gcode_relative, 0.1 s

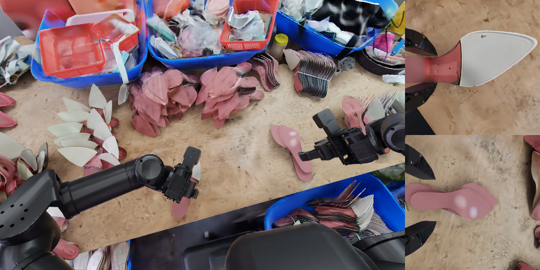R 340 -372 114, 30 5 -95, 28 -96 4, 75. L 306 118 52, 3 -4 -100, -58 -82 1, 50. Camera 159 80 856, 41 -9 -91, -22 -97 -1

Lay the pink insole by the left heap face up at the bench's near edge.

T1 G91 G1 X0.0 Y0.0 Z0.0 A0.0 B0.0 C0.0 S73.8
T2 G91 G1 X-0.1 Y-17.6 Z-1.8 A0.0 B0.1 C5.2 S33.0
